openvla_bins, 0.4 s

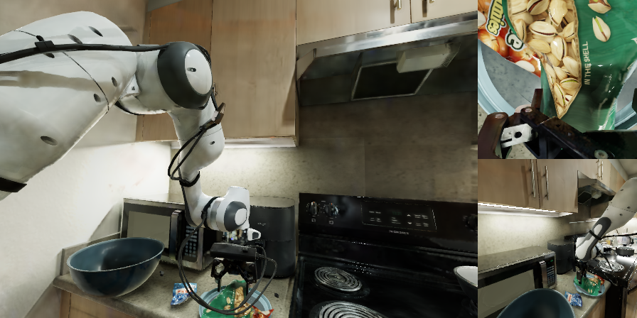R -19 442 631, -5 100 -9, -99 -3 16, 89. Camera 424, 3 -100 7

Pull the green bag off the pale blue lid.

128 131 127 129 129 129 139
